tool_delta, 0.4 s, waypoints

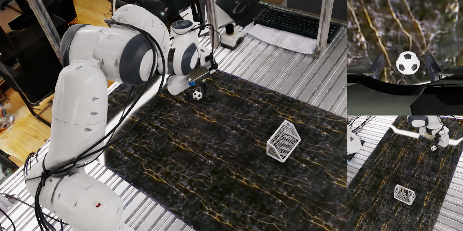R -102 979 957, -1 100 -1, 83 2 55, 63. Camera 1001, -14 74 66, 98 19 0

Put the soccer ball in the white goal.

R498503499498500503485
